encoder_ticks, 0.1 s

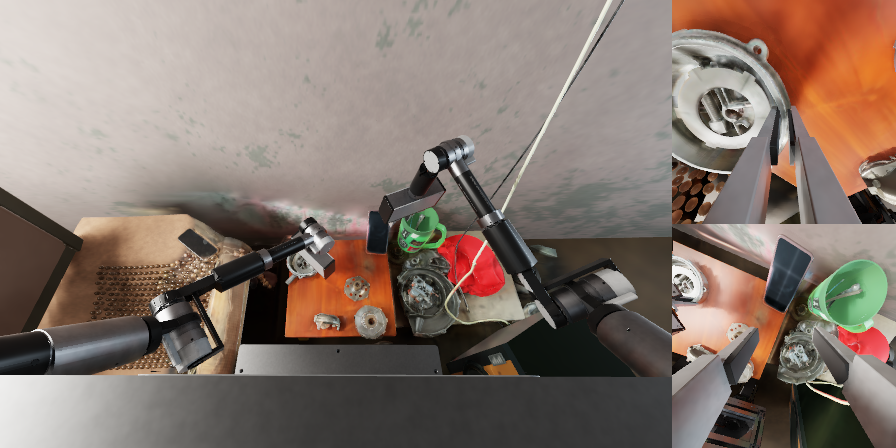R joints 136 -83 -122 -70 27 100 5, 602 -181 252, 13 5 -99, 39 -92 0, 46. L joints -112 -106 143 -44 -8 69 -6, 538 78 38, 1 0 -100, -71 -71 -1, 5. Torso joints 231. Base. Camera 146 0 978, 52 1 -85, 0 -100 -1
3599,1100,657,1252,2360,3181,2110,46,774,838,3672,1552,1954,2839,1976,5,231,0,0,2048

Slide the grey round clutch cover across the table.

3599,1100,657,1252,2360,3181,2110,46,767,827,3686,1571,1948,2830,1916,0,231,0,0,2048
